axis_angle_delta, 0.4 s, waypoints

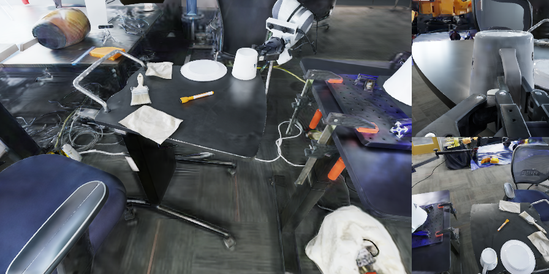R 346 -350 45, 58 82 -3, 82 -57 3, 16. Camera 438 463 377, 10 -71 -70, -99 -13 -1

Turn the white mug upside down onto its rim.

position: 0.1 0.3 -0.3; rotation: 0.91 0.24 0.33 2.7; gripper: 0.0
